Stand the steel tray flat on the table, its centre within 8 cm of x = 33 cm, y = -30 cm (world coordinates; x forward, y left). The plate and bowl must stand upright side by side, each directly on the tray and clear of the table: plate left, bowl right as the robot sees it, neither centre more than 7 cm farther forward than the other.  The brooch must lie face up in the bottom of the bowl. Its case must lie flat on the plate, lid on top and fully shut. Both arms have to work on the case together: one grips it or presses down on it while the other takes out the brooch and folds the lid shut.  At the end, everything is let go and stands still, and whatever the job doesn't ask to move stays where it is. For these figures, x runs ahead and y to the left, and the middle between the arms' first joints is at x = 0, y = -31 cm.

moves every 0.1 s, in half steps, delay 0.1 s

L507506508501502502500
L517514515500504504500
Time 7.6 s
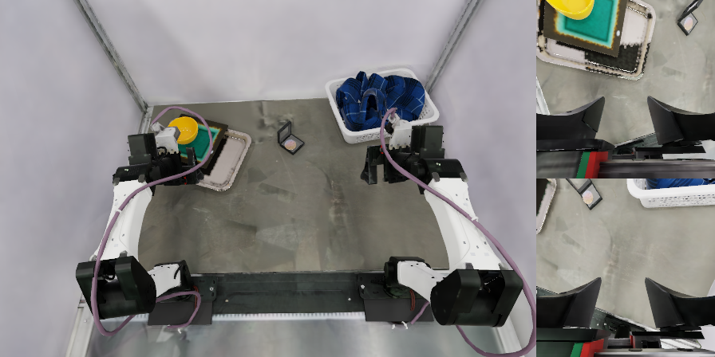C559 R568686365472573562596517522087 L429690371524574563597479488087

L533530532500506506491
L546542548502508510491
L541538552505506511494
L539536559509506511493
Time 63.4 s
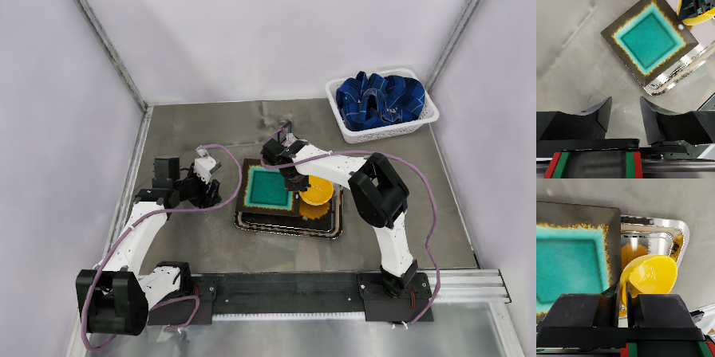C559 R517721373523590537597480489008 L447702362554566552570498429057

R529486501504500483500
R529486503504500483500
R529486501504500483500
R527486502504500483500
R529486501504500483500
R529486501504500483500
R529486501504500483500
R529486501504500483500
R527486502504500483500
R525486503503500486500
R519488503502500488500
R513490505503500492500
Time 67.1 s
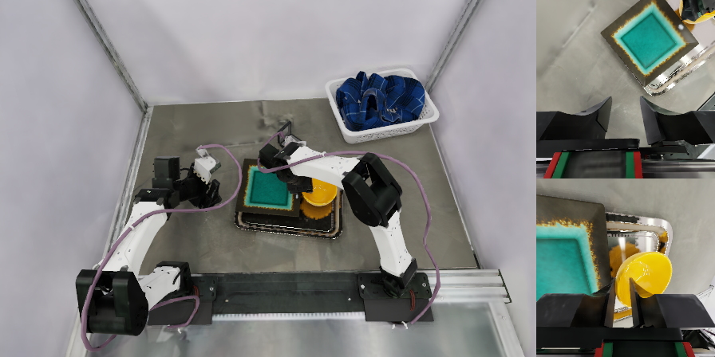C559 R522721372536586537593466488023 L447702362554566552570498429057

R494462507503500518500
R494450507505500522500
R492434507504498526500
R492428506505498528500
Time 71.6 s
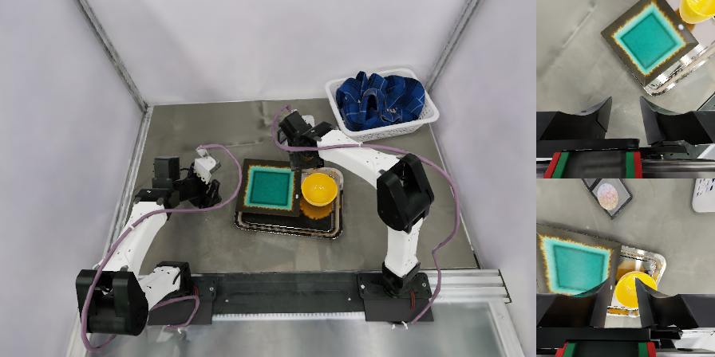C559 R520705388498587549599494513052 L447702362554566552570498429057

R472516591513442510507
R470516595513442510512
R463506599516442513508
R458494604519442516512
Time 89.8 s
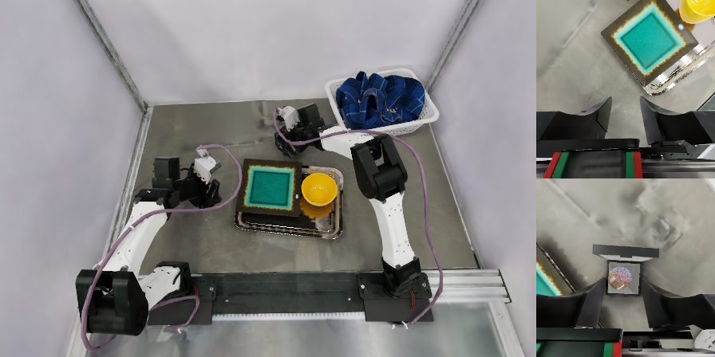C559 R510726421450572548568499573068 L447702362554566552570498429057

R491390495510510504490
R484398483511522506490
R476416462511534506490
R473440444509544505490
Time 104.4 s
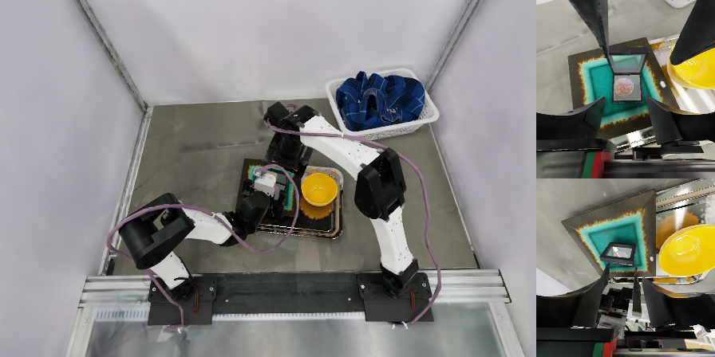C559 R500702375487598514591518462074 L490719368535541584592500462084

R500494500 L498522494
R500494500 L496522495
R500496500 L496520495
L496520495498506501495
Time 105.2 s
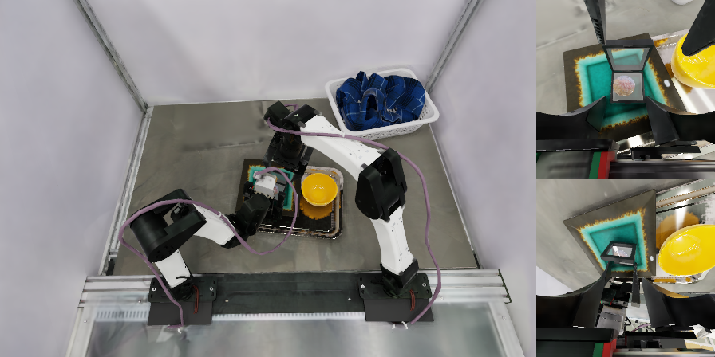C559 R500701375486598515591519462074 L490722368535540585593499462079

L496528491497506503500
L493534488496506506500
L490540487494506507500
L500500500500500500500
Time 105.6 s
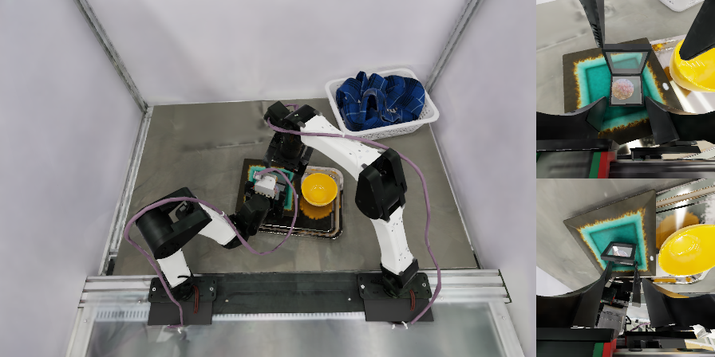C559 R500701375486598515591519462074 L491722370536536586593498462079

L500500500500500500500
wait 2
L498502496
L498502494
L496502491495500504500
L494502485494500507500
L492502481493500509500
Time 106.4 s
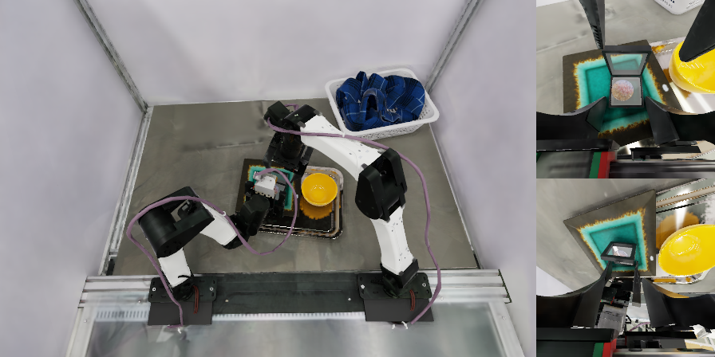C559 R500701375486598515591519462074 L491722370535536586593498463079

L493502477491502510500
L492500481493502509500
L497500482494502507500
L498500486496502506500
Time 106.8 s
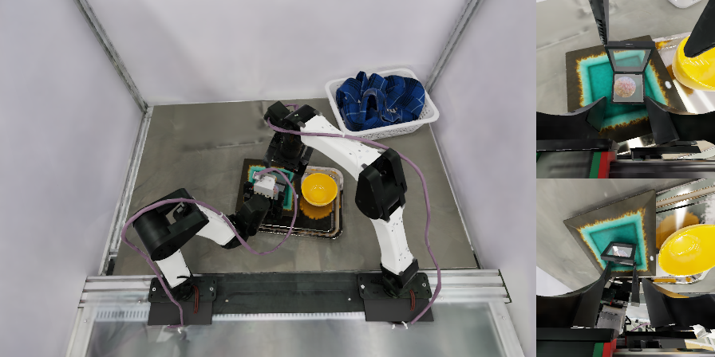C559 R500701375486598515591519462074 L490722369533539586593499464079

L502498488
L502498488
L503498490
L503498490
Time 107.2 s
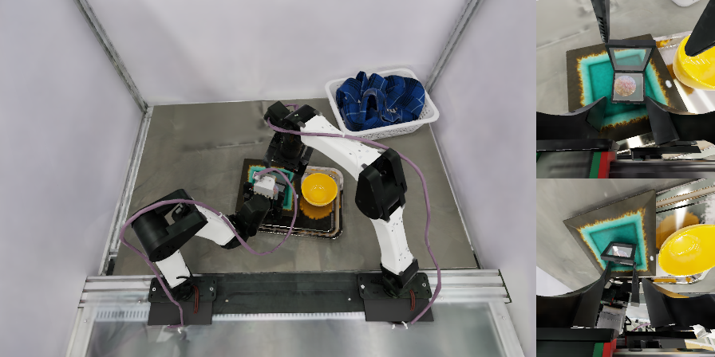C559 R500701375486598515591519462074 L489722368533539586594499465079

L503498490498504505500
L503498490498504505500
L503498490
L503498490
L503498490
L503498490
L504500494
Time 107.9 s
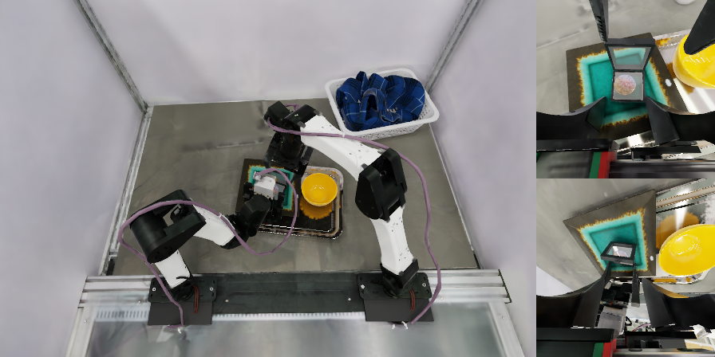C559 R500701375486598515591519462074 L489722367533541585593500464079

hold
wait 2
L503500503
L505500507
L506500510
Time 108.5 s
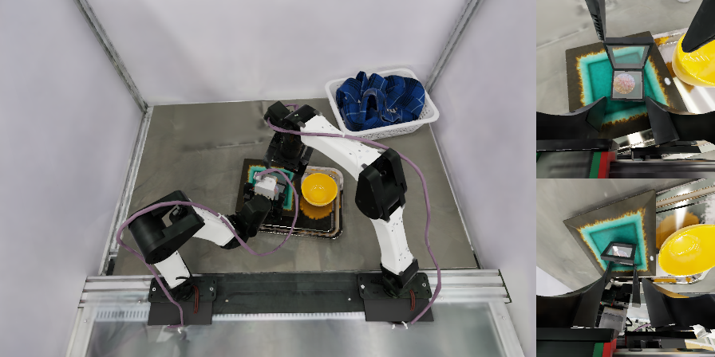C559 R500701375486598515591519462074 L490722367533541585593501464079

L508500514
L509500511
L507502508
R496504502499498498494 L505504507
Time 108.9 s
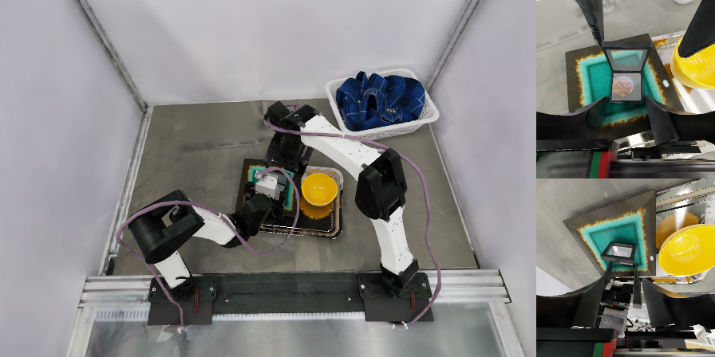C559 R500701375486598515591519462074 L491721368533541585593501464079

R491506504498498496494 L504506505
R479516511495498489493 L504506505500502500477
R469530515492496480500 L504506505500502500477
R469560508486496471500 L504504505500502500484
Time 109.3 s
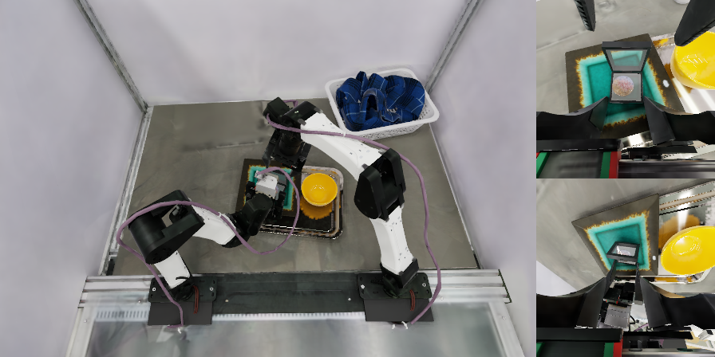C559 R497697379484597517590521462066 L490722368533541585593501464067

R477582490481496464500 L504506505500502500489
R496586474480498463500 L504504505499502498489
R508572473485500467500 L504506505500502500490
R516560476488500470500 L504504505
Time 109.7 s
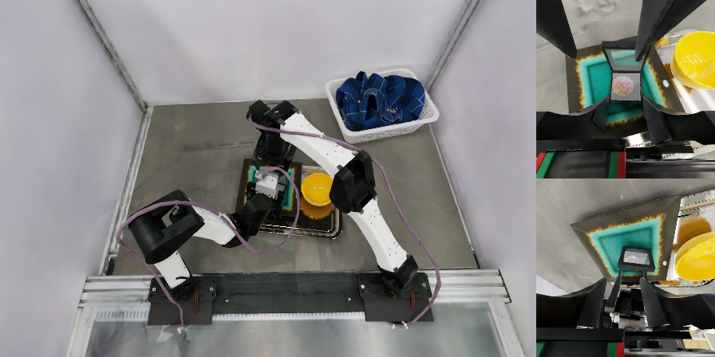C559 R491706379494599511593509464066 L490722368533541585593501464067

R515546483493502477500 L504504505
R511544489495500483500 L504504505
R510546487496500484500 L504506505
R510550487496500484500 L504504505
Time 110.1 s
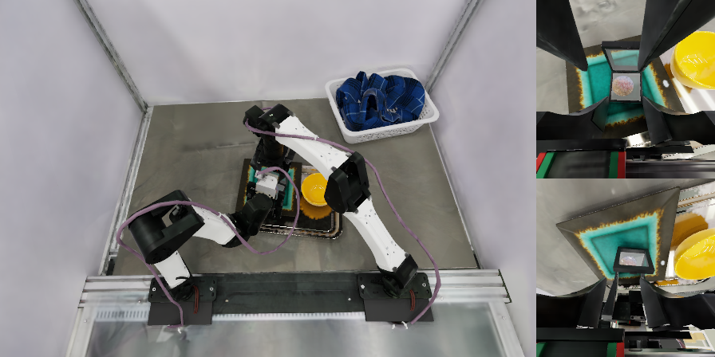C559 R492708378499600509593505463066 L490722368533541585593501464067

R508554488497500486500 L504506505
R503544492500500489500 L504504505
R500540496501500491500 L504504505
R499532498503500492500 L502504506
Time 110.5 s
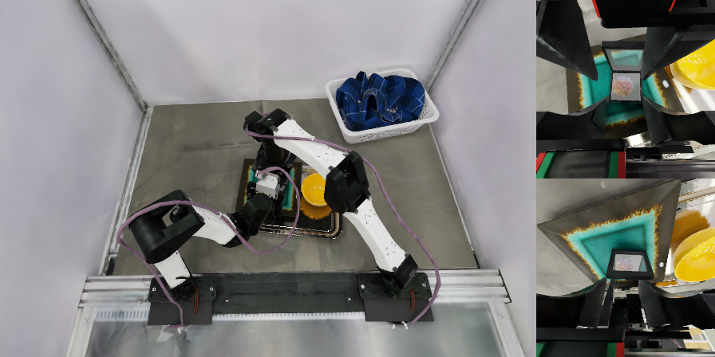C559 R493713376502600506593500463066 L491722368533541585593501464067

R499526498503500492500 L502504504
R503524497501498493500 L503504503
R503518497501498493500 L502506504
R503518497501498493500 L502506504
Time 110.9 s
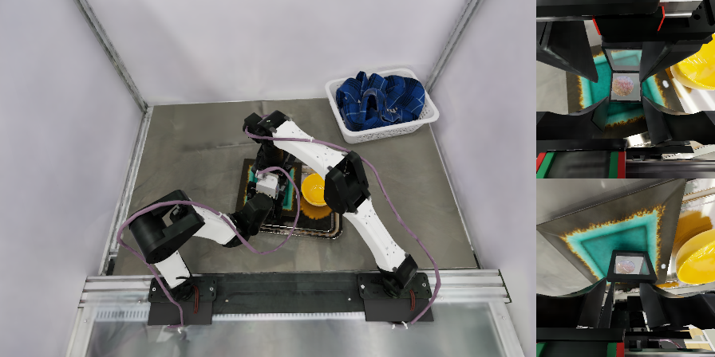C559 R492714376502600506593501463066 L491722368533541585593501464067

R505518496501498493500 L502506504
R505518496501498493500 L503504503
R505518496501498493500 L503504503
R503514497501498493500 L502504504
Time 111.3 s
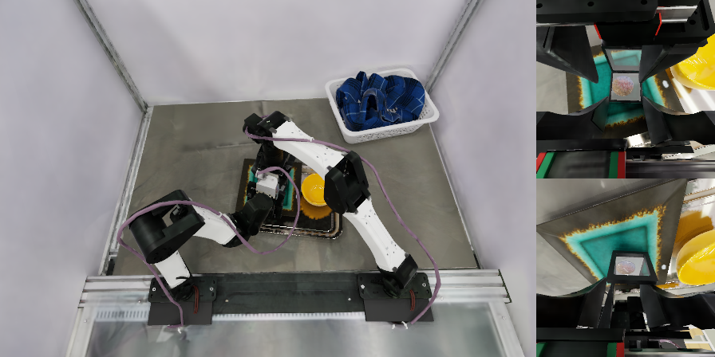C559 R492715376502600506593500463066 L491722368533541585593501464067

R503512497501498493500 L502504504
R503512497501498493500 L502504504
R503512497501500493500 L502504504
R504512498501500493500 L502504504
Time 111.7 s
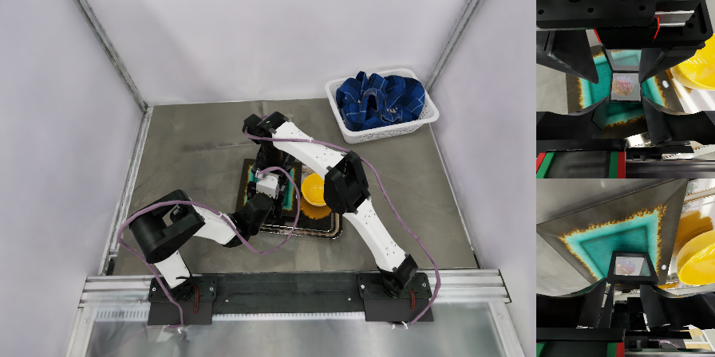C559 R492715376502600507593500463066 L491722368533541585593501463067

R504512498 L502504504
R504512498 L499504503
R503512497 L498504501
R503512497 L496504502
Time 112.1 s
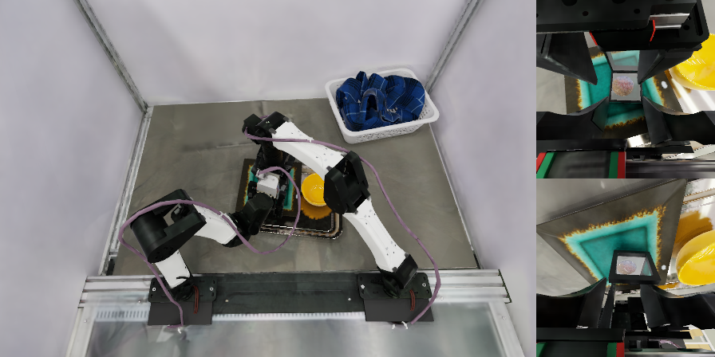C559 R492715376503600507593500463066 L491722368534541585593501463067

R503512497 L496504502
R503512497 L496504502
R503512497 L496504502
R503510497 L496504502
R503510497 L496504502
R504510498 L496504502
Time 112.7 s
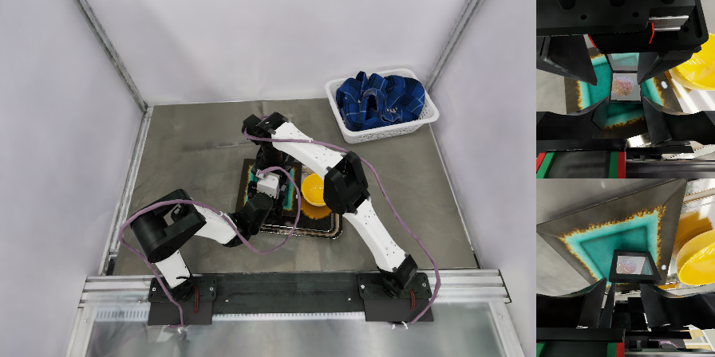C559 R492715376503600508593500463066 L492722368534541585593501462067

R504510498 L496504500
R504510498 L497504499
R504510498 L497504499
R504510498 L497504499
R506514498 L497504499
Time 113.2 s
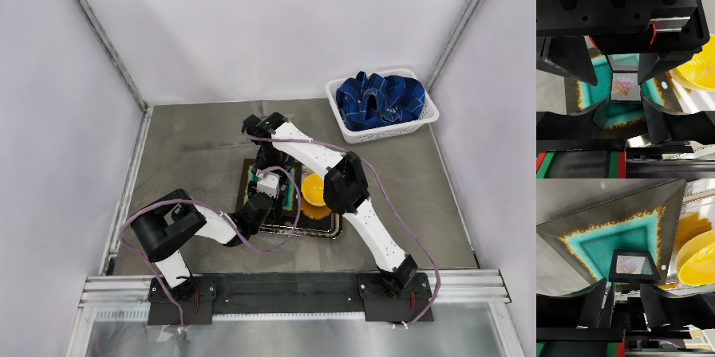C559 R492715376504600508593500463066 L492722369534540585593501462067

R506516498 L497504499
R506522498 L497504499
R508526499 L497504499
R509528501 L497504499
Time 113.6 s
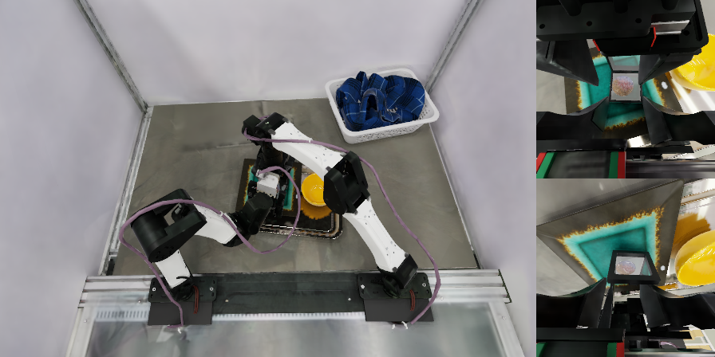C559 R493716376505600507593498463066 L492722369534540585593501462067

R506526504 L497504499
R505522507 L497504499
R505518511 L497504499
R506518510 L497504497
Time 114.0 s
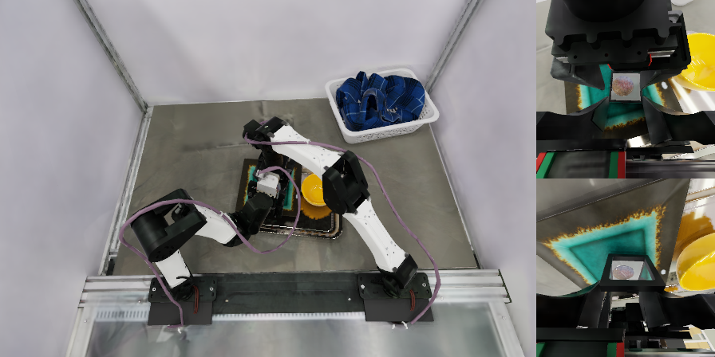C559 R494721375507600506593496463066 L492722369534540585593501462067

R505516511 L497504497
R505510511 L497504497
R503506512 L497504499
R503506512 L497504499
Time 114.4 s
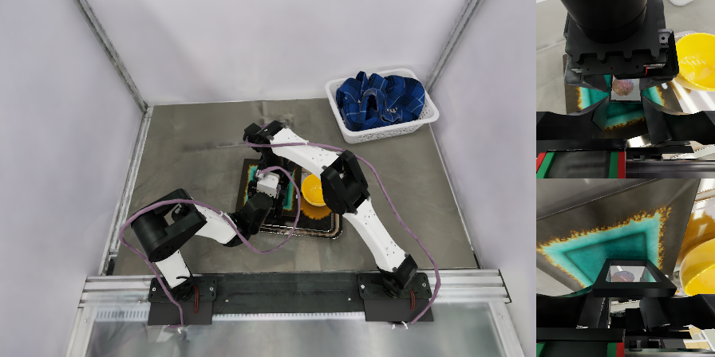C559 R493723375506600506593496463066 L492722369534540585593501462067

R506512508 L497504499
R507514508 L497504499
R500500500500500500500 L497504499
L497504499
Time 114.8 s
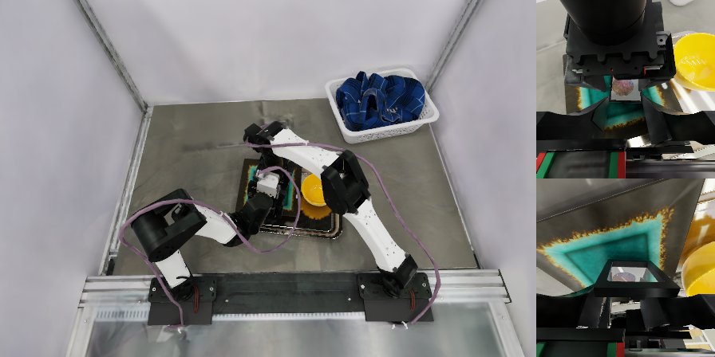C559 R493724375506600507593497463066 L492722369534540585593501462067

L497504499
L497504497
R504504500 L497504497
R504504500 L497504497
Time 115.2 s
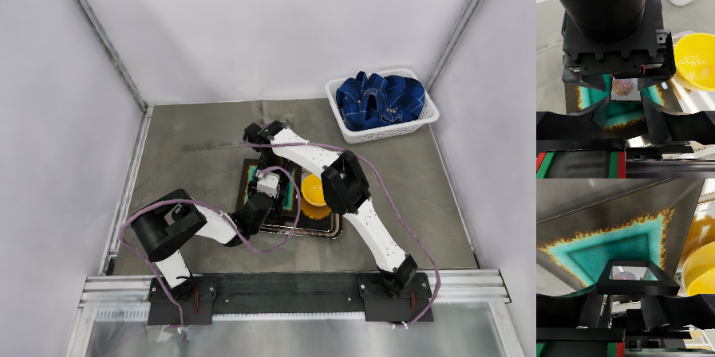C559 R493723376505600508593498463066 L492722369534540585593501462067

R504506500 L497504497
R504506500 L497504497
R505504502 L497504499
R507502506 L497504499
R508500510 L497504499
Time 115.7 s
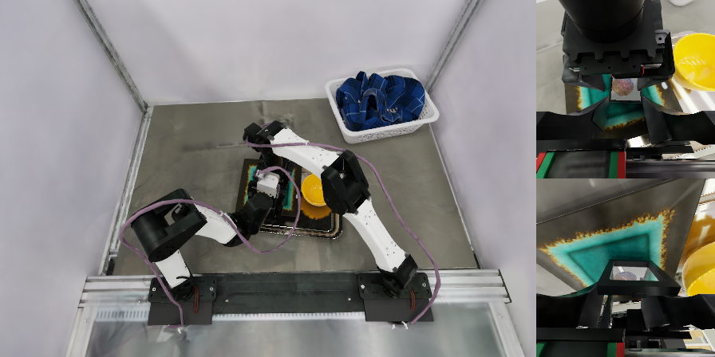C559 R493724376505600507593498463066 L492722369534540585593501462067

R509498511 L497504499
R507498508 L497504499
R509500507 L497504499
R508502503 L497504499
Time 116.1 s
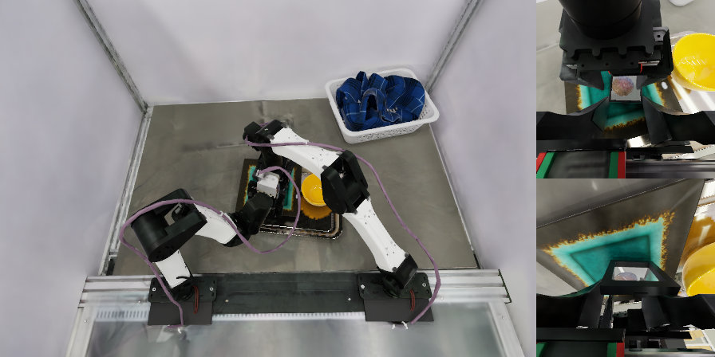C559 R493723377505600507593498463066 L492722369534540585593501462067

R508502503 L497502499
R507502501500498500467 L497504497
R507502501500498500467 L497502499
R507502501500498500477 L497504499
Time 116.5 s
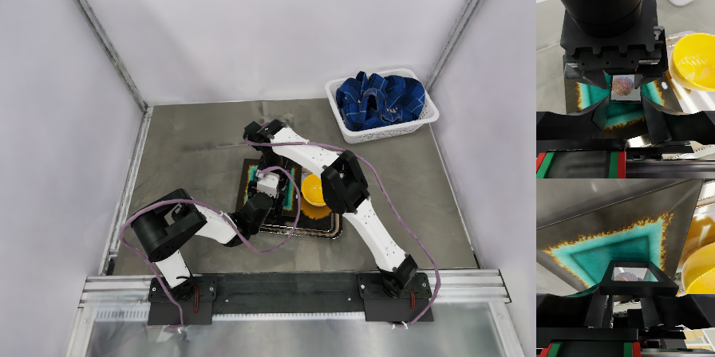C559 R493723377505600507593498463043 L492722369534540585593501462067

R509502501499498498491 L497502499
R509502501499498498491 L497502499
R509502501499498498491 L497502499
R509502501 L497502499
R509502501 L497502499
R509502501 L497504499
R509502501 L497504499
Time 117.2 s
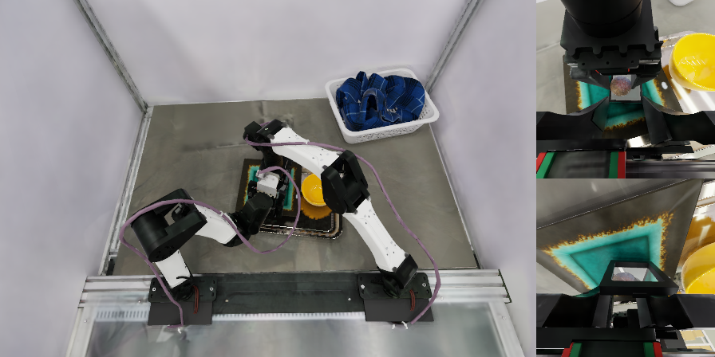C559 R493723377505600507593498463043 L492722369534540585593501462067

R508502499 L497502499
R508502499 L497502499
R506502500 L497502499
R506502500 L497504499
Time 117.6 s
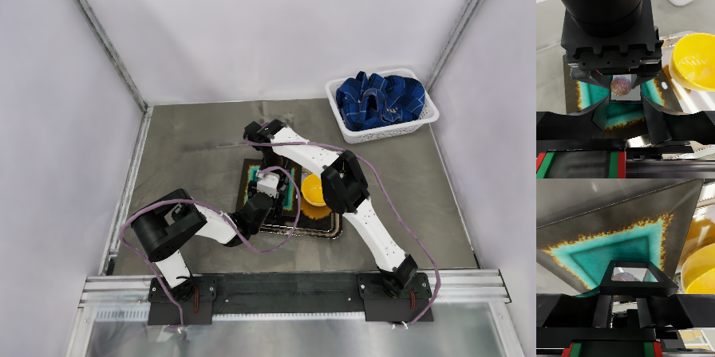C559 R493723377505600507593498464043 L492722369534540585593501462067

R506502500 L497502499
R506502500 L497502499
R506502500 L497502499
R506502500 L497502499
R506502500 L497502499
R506502500 L497502499
R506502500 L497502499
R506502500 L497502499
R506502500 L497502499
R506502500 L497502499
R506502500 L497502499
R506502500 L497502499
R506498500 L497502499
R506494500
R506486500 L497502499
R506476500
R505460502501502502490
R504444505502504506490
R497424508507504512490
R495408509509506516490
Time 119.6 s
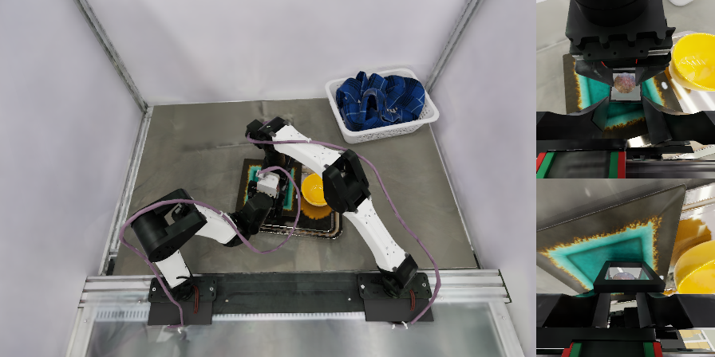C559 R496721377507600506593495462043 L492722369534540585593501462067

R502394506512506519490
R509384505516506524490
R529396497516498517490
R548420485515488509490
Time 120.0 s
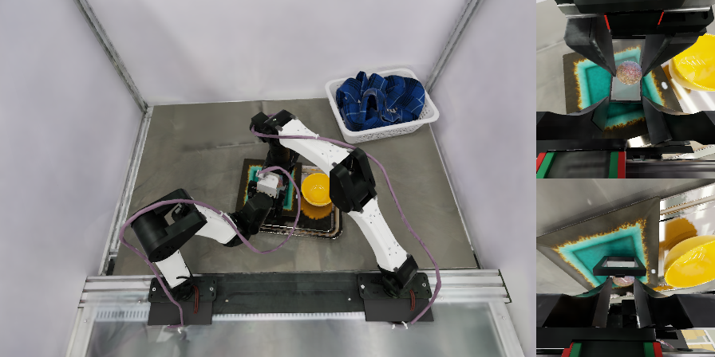C559 R501711377505600508592499460043 L492722369534540585593501462067

R557448485517482504490
R564468487519476499490
R566472492521476498490
R564470502524474501490
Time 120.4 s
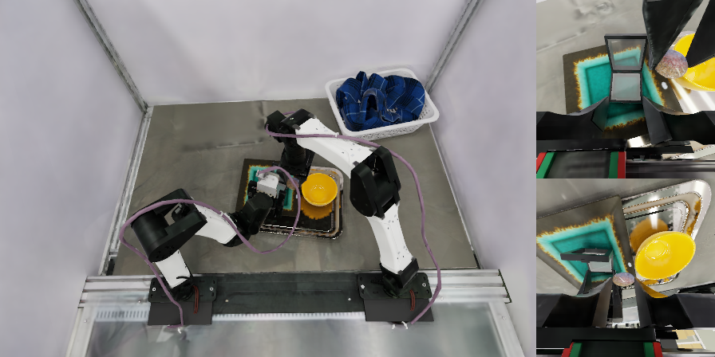C559 R514709371509599509595495468043 L492722369534540585593501462067

R537468511523480504490
R531472513524482505490
R523478514523484508490
R527486508520486507490
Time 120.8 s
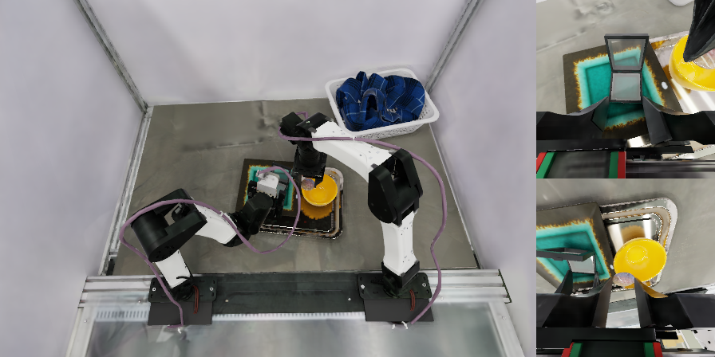C559 R523708370510598515597493476043 L492722369534540585593501462067

R522482511518488508490
R514480518521492509490
R506482519519492510490
R502482516517494510490
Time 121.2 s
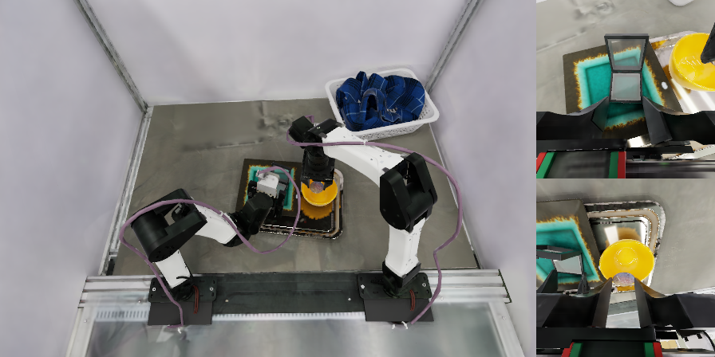C559 R529709368511598518598493480043 L492722369534540585593501462067

R499480518517494510490
R496480517517496510490
R496480517516496508490
R497480514516496508490
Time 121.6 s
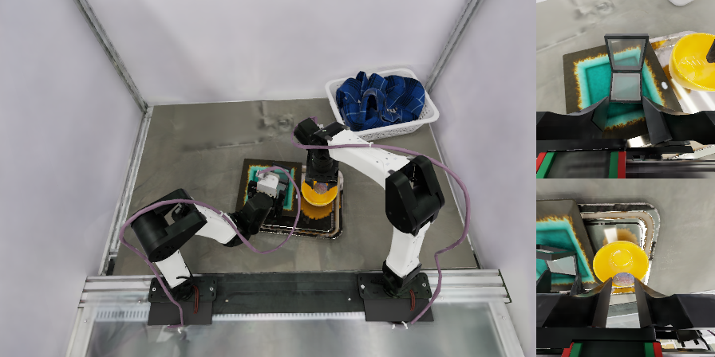C559 R532709368510597520598494482043 L492722369534540585593501462067

R496480517515496509490
R493480516515496509490
R486478519513498510490
R483478518513498510490
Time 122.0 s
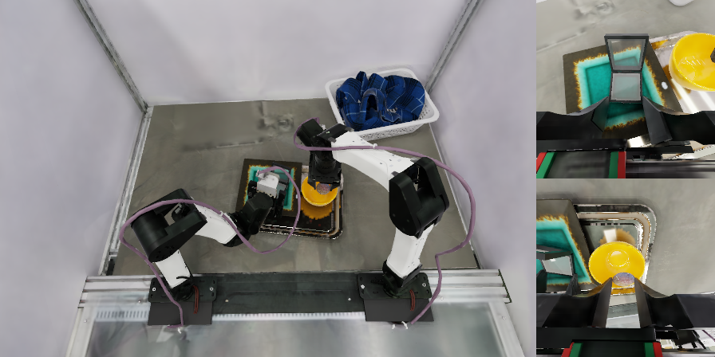C559 R534710368510597521598494484043 L492722369534540585593501462067

R483478516513498510490
R483478516513500510490
R483478516513500510490
R483478516512500508490
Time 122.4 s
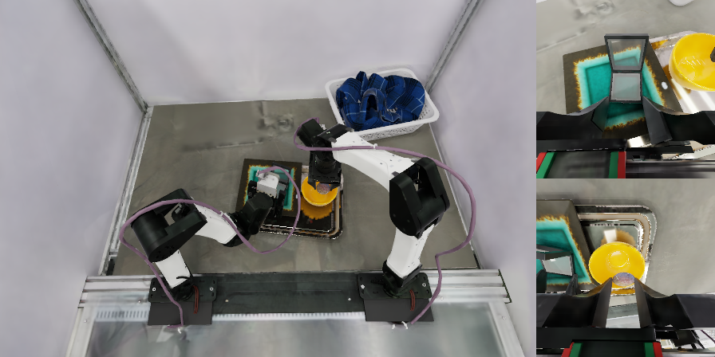C559 R533710368509597522599494484043 L492722369534540585593501462067

R483478516512500508490
R483478516512500508490
R483478516511500511490
R482478514511500511490
R484480513510500509490
R485482511510500509490
R485482511507500508490
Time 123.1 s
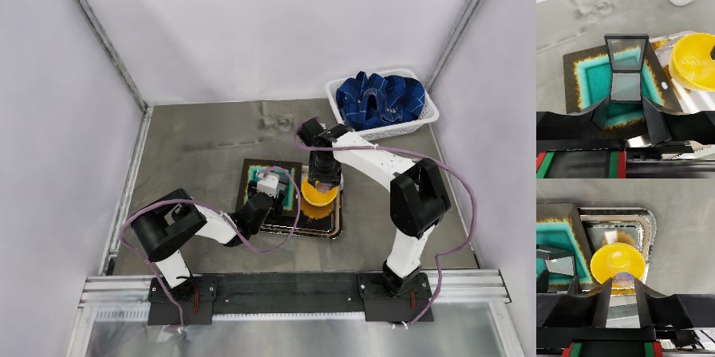C559 R533709369509597523599495484043 L492722369534540585593501462067

R487484510507500508490
R487484510507500508490
R487484510507500508490
R487484510507500508490
R486484508507500508490
R486484508507500508490
R486486508507500506490
R488488507505500507490
R490490506504500505490
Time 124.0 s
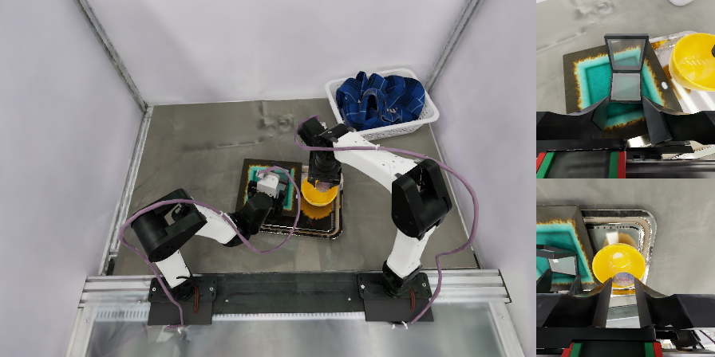C559 R533708369508597525599496484043 L492722369534540585593501462067

R490490508504500505490
R488490507504500505490
R488498507504500505490
R487506505504500505490
R487524505504500505490
R486544502504500505490
R486554502
R483552507504500505490
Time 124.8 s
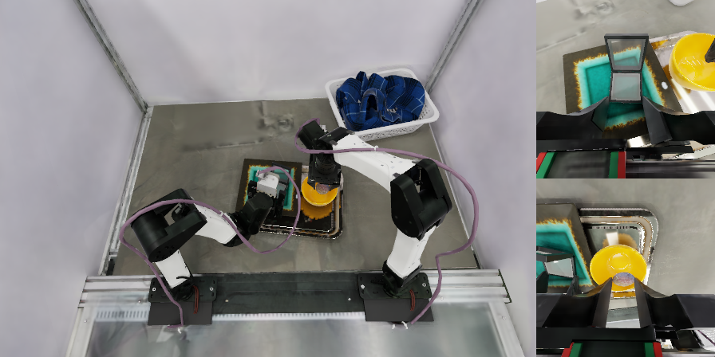C559 R534713368508597524599496484043 L492722369534540585593501462067

R481544512505500507490
R479540513504500505490
R482542509
R485540506
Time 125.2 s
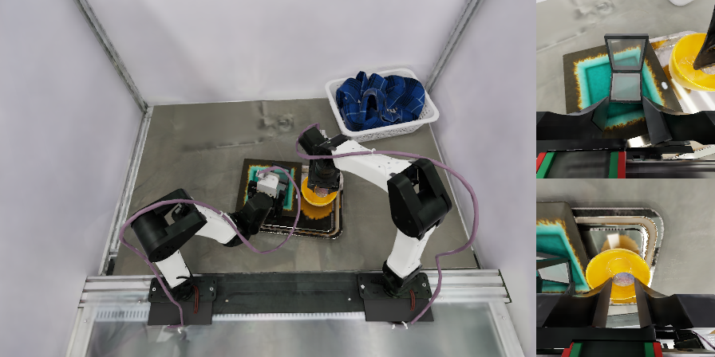C559 R533717369507596527599498484043 L492722369534540585593501462067

R486534503
R486530503
R486532503
R487532501
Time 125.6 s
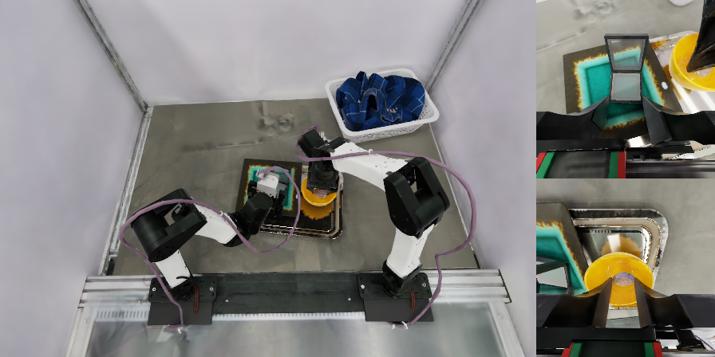C559 R532720370506596527599498484043 L492722369534540585593501462067

R488532498
R488530498
R489524500
R489522500
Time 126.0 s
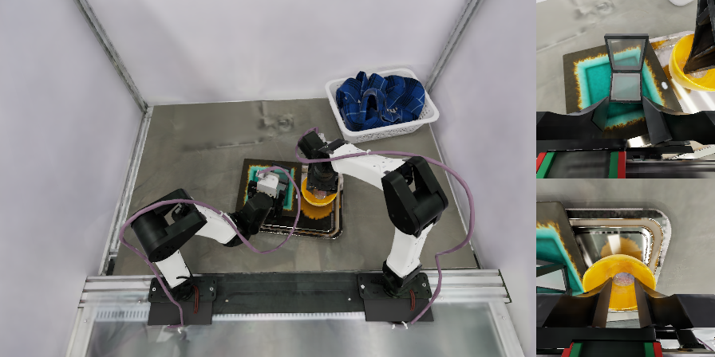C559 R533722370506596527599498484043 L492722369534540585593501462067

R489520500
R488518498
R490520497
R490518497
R490518497
R490518497
R490518497
R490518497
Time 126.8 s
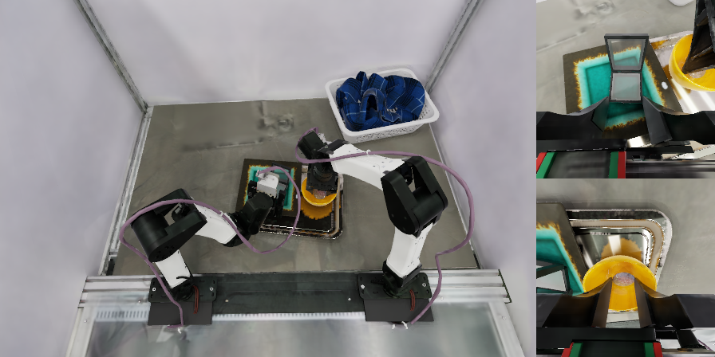C559 R532722370506596528599498484043 L492722369534540585593501462067

R490516497
R492510497
R493504499
R496500500
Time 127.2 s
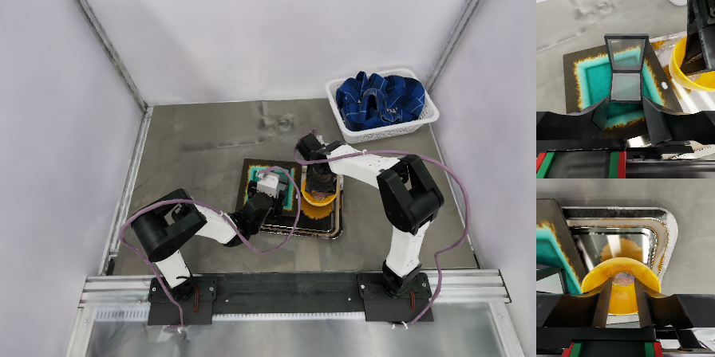C559 R532724370507596527599498484043 L492722369534540585593501462067

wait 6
R499502498
R499504498
R499506498
R499506498
